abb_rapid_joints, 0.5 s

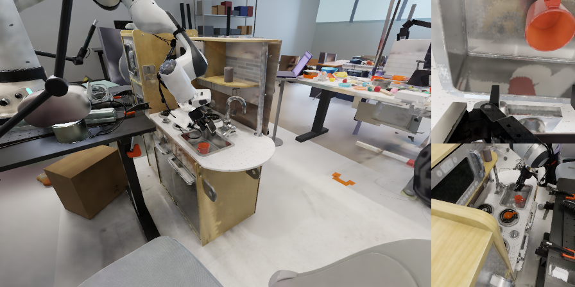R joints 8 65 -32 -102 116 145 -119, 587 -250 49, 47 7 -88, -15 99 -1, 70. Camera 186 -949 447, 46 74 -49, 85 -53 0
MoveAbsJ [7.9,65.2,-31.9,-102.3,116.3,144.6,-119.3], vmax, fine, tool0;
g_MoveTo 69.6;

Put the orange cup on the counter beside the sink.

MoveAbsJ [11.9,64.3,-33.2,-105.2,101.8,147.8,-105.9], vmax, fine, tool0;
g_MoveTo 79.3;
